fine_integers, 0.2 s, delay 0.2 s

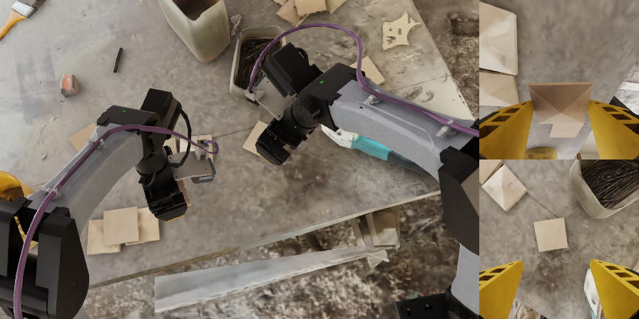R 375 -79 86, 28 24 -93, 67 -74 1, 93. L 310 165 48, -8 3 -100, -98 -18 7, 70. Camera -7 -7 849, 41 3 -91, -17 -98 -11
37531,-7853,8616,-27708,-10688,-5413,9300,31024,16491,4757,23820,-19972,-1212,6951

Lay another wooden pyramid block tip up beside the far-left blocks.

38463,-5350,7042,-26826,-11780,-5595,9300,28537,16377,4718,22284,-22183,66,2824
